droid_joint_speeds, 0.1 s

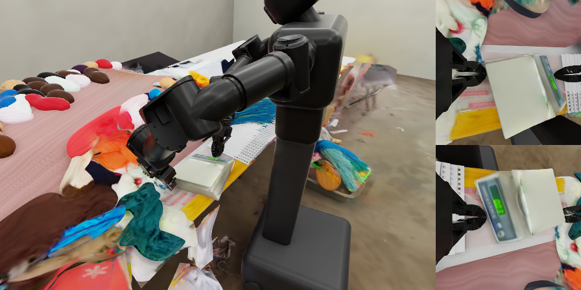R joints 112 -154 -80 -106 -77 56 -14, 303 33 27, 5 34 -94, 97 -25 -4, 0. L joints 97 112 57 -94 15 -2 -37, 370 301 27, 3 -36 -93, -97 23 -12, 0. Camera -113 920 736, 35 -75 -56, -91 -42 0

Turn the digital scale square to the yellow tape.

[0.04, 0.01, -0.04, -0.04, -0.10, 0.03, -0.14, 1.00, 0.00, 0.07, 0.01, 0.03, 0.00, 0.03, -0.02, 1.00]
